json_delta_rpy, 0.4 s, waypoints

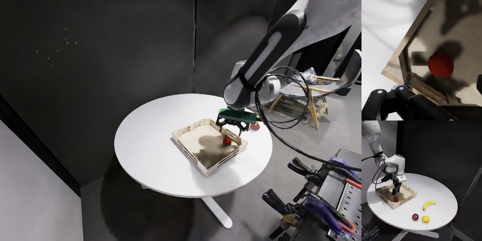R 551 5 87, 0 0 -100, 86 51 0, 84. Camera 280 487 526, 68 -46 -57, -58 -81 -4

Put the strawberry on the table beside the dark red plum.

{"arm": {"position": {"x": 5.0, "y": 2.9, "z": -67.9}, "rotation": {"roll": 0.0, "pitch": 0.0, "yaw": 0.3}, "grip": 0.81}}
